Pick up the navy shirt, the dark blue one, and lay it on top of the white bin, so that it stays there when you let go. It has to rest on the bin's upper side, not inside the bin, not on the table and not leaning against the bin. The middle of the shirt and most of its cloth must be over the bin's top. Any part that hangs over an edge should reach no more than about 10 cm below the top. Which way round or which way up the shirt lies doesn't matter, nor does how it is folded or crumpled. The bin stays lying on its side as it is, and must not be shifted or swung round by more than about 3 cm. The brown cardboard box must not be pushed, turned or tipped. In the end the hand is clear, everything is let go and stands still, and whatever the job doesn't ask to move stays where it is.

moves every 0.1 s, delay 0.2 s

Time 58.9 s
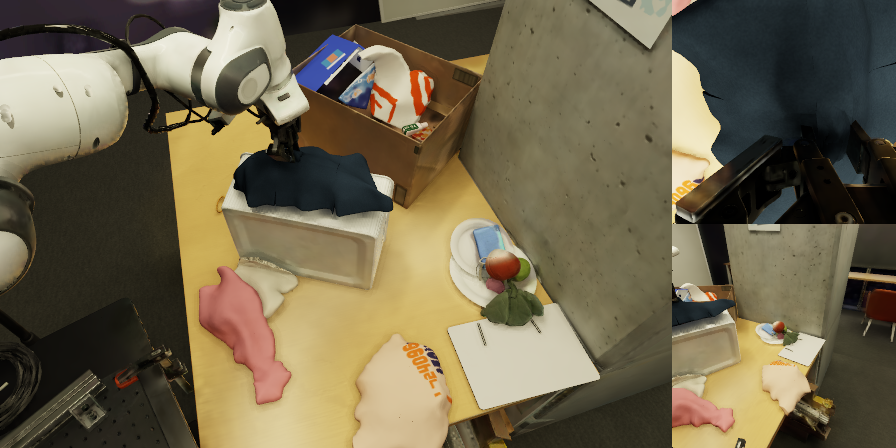C552 R473669424512599510522488597031e400585318

R498505500501500502540
R497503499501500502534
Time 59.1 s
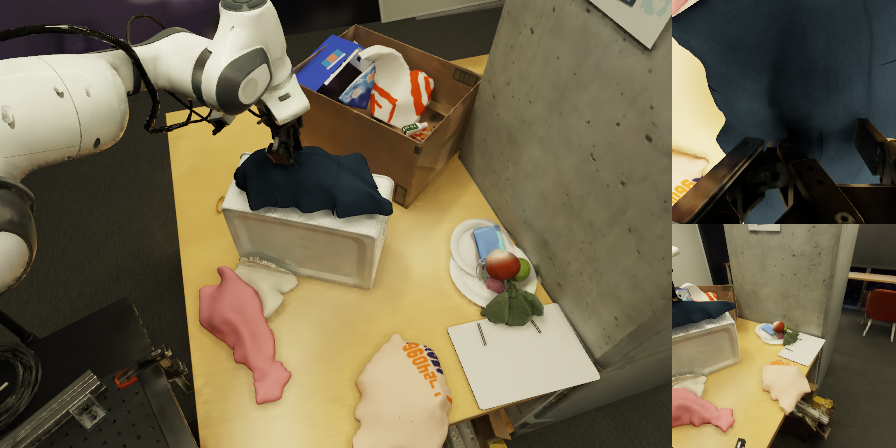C552 R474669424512599510522488597049e400586318

R497499499501500502525
R498496499501500501516
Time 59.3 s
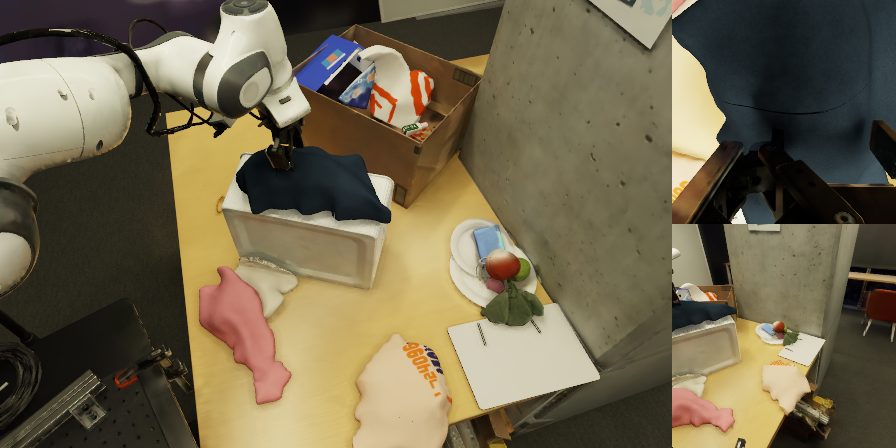C552 R474671424512599510522488597068e400586318

R498494498500500501507
R498494498
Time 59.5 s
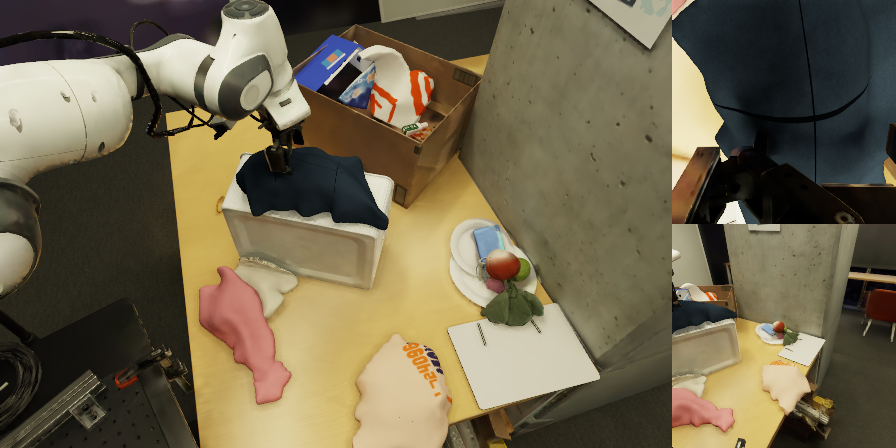C552 R474672425512599510522487597086e401587318

R499494497
R499494497
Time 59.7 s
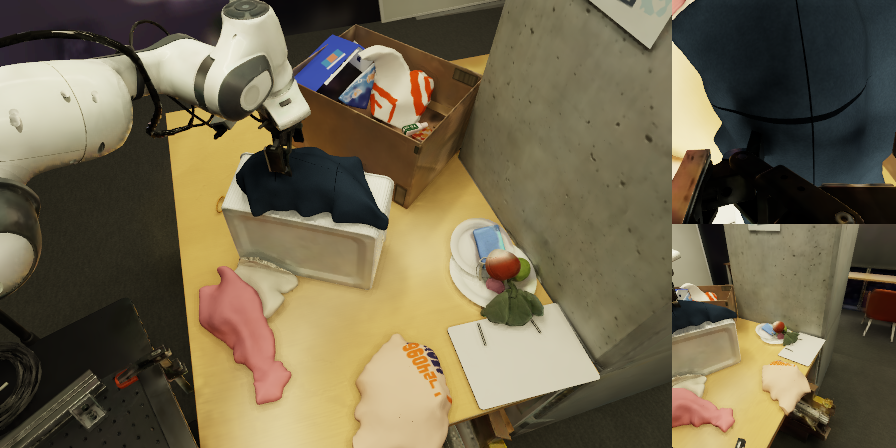C552 R474672425512599511523487597089e401587318

R499495497
R498497496
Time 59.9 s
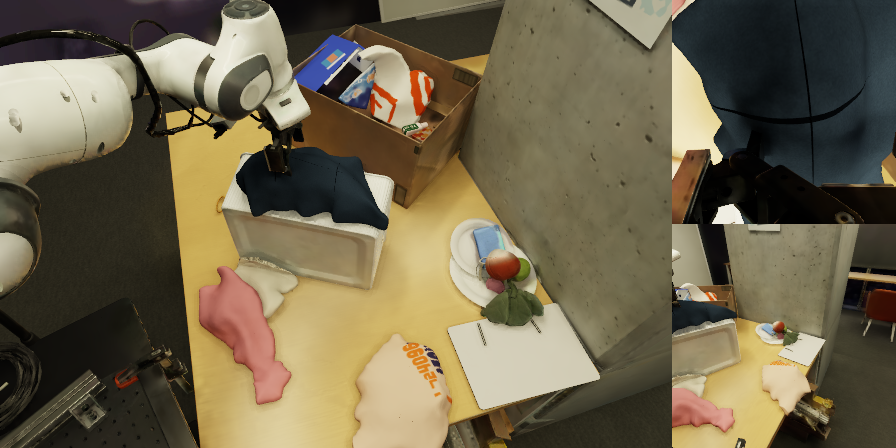C552 R474671425512599511523487596089e400587318

R498499496
R498500496
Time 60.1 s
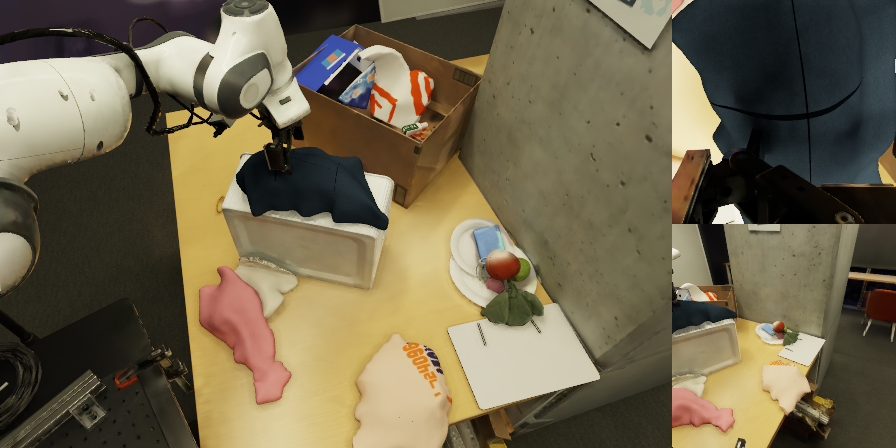C552 R474670425512599511523486596089e400586318

R497490496
R496478495
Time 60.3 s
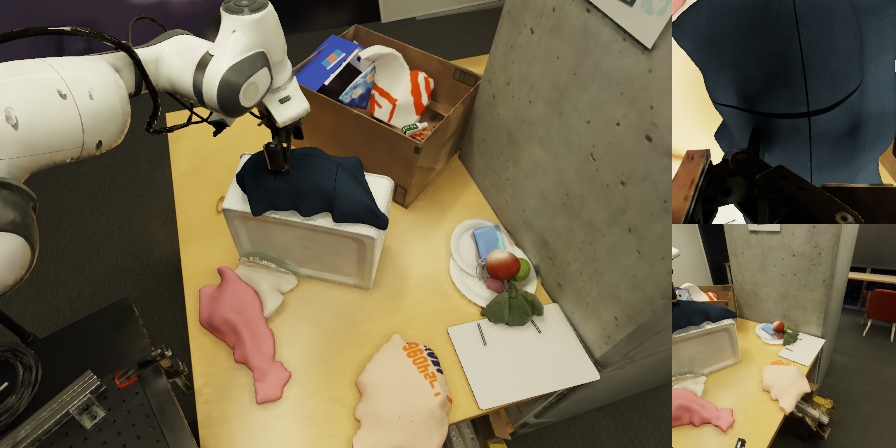C552 R473670425512599511523487597089e400586318

R493460491
R489447488
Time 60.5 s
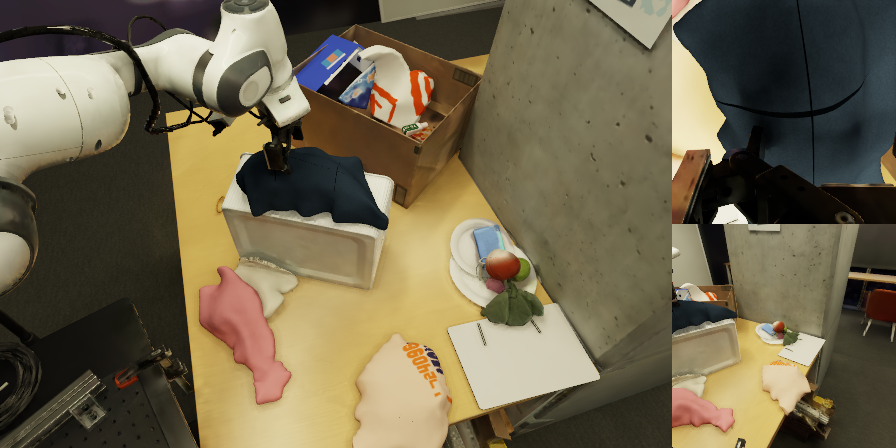C552 R473669424511599510522488597089e400585318

R484442481
R479442476
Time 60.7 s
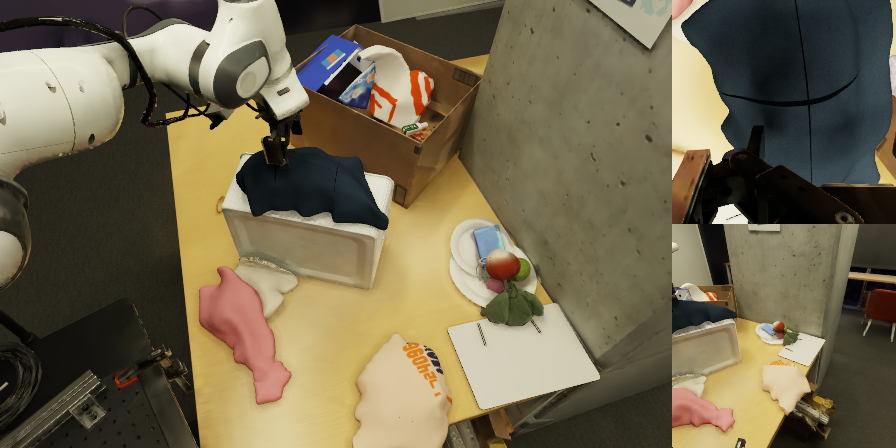C552 R473663424511599510522487597089e400583317

R477454475
R477466476
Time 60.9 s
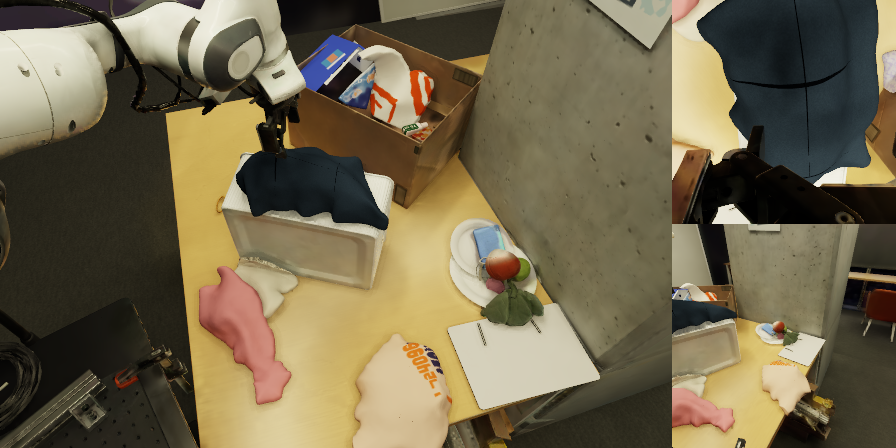C552 R472654422512599511523487597089e398578314

R482483483
R488496489
